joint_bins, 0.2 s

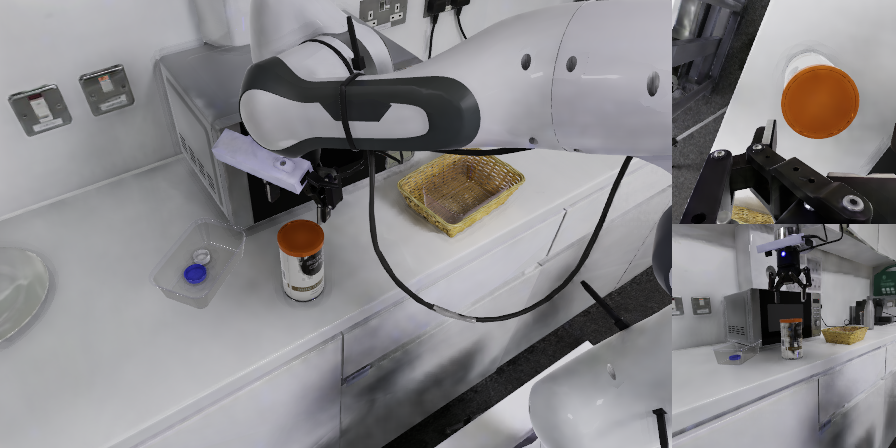R joints -13 -13 31 -121 8 110 80, 466 183 187, 0 0 -100, 90 43 0, 88. Camera -54 444 741, 59 -38 -71, -53 -85 0

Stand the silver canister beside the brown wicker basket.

128 131 130 118 127 141 129 255
